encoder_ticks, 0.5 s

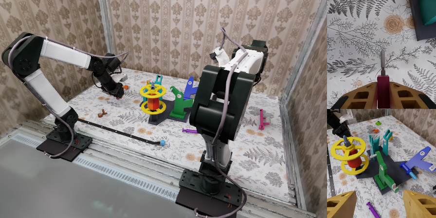R joints -10 65 62 -55 -59 -55, 263 -204 273, 42 79 -45, 89 -46 1, 53. L joints -17 73 41 -29 -3 -8, 288 229 83, 46 -8 -88, -13 -99 2, 12. Camera -405 -304 598, 76 31 -58, 38 -92 0
1935,2783,2752,1424,1377,1427,53,1849,2884,2513,1716,2013,1953,12

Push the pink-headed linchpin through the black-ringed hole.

1935,2783,2752,1424,1377,1427,54,1702,2890,2872,1296,1930,1729,0
